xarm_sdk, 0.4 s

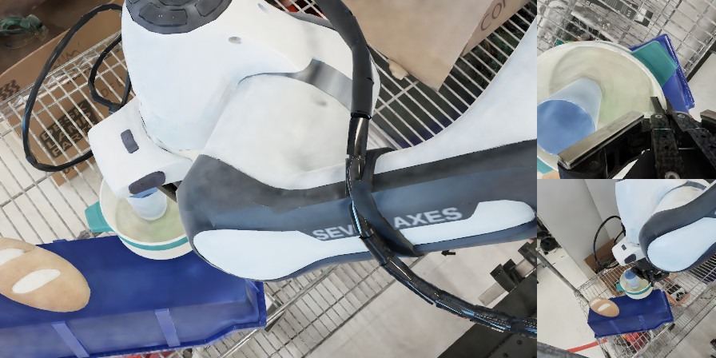R 603 217 212, 1 3 -100, -82 -58 -3, 4. Camera 340 332 864, 35 -26 -90, -60 -80 0
arm.set_servo_cartesian([603.1, 216.9, 212.0, -178.4, 0.9, -54.7])
arm.set_gripper_position(41)

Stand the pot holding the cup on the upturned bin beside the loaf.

arm.set_servo_cartesian([551.4, 233.3, 200.0, -177.9, -0.1, -55.4])
arm.set_gripper_position(3)
